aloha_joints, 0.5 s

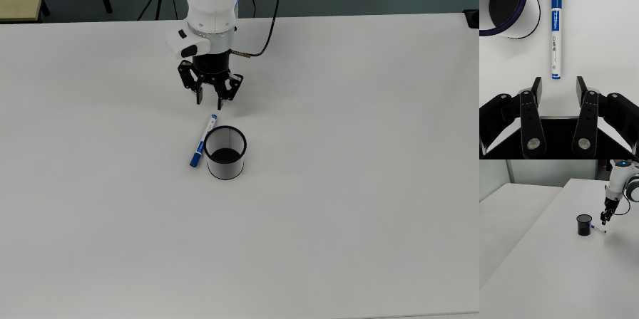R joints 8 0 -2 -132 -8 142 28, 553 46 79, 18 -5 -98, -28 -96 0, 48. Camera 1066 116 852, -43 0 -90, -3 100 2
[0.136, -0.008, -0.036, -2.307, -0.136, 2.483, 0.483, 0.53]

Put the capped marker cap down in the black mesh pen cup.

[0.141, 0.042, -0.035, -2.346, -0.181, 2.584, 0.551, 0.53]
